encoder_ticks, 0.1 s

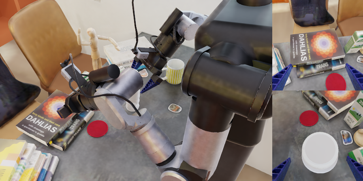R joints -24 -45 35 -127 -47 60 -92, 343 -29 136, 36 62 -69, 87 -50 0, 103. L joints -7 9 7 -138 14 84 91, 436 222 213, 80 -11 -59, -13 -99 1, 103. Camera -58 618 838, 38 -61 -70, -85 -53 0
1775,1533,2444,605,1516,2736,997,103,1965,2145,2129,480,2206,3001,3088,103

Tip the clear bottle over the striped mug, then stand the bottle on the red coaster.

1764,1564,2466,646,1538,2726,988,103,1965,2145,2129,480,2206,3001,3088,103
